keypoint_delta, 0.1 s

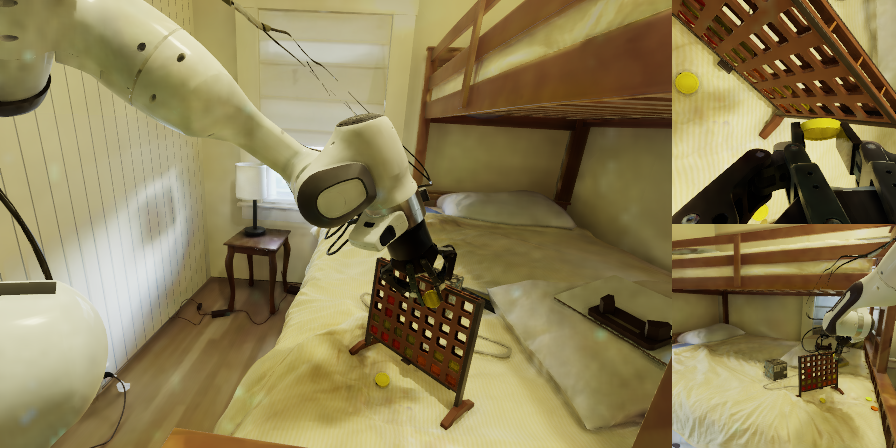R 190 298 531, 45 88 13, 89 -44 -13, 30. Camera 641, 2 30 95, 100 -5 0

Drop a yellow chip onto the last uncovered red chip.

R496480496518484524465515523
